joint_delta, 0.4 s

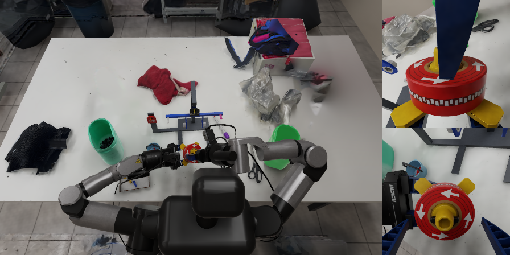R joints -101 -68 53 -136 -91 68 -4, 309 21 179, 39 50 -78, 33 -86 -39, 102. L joints -30 91 -34 -132 -39 -20 1, 337 57 124, 29 -90 -34, -90 -14 -41, 44. Camera -125 43 1157, 51 0 -86, -1 -100 -1

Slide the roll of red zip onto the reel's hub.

R487471471499456510481501 L500500500500500500500476
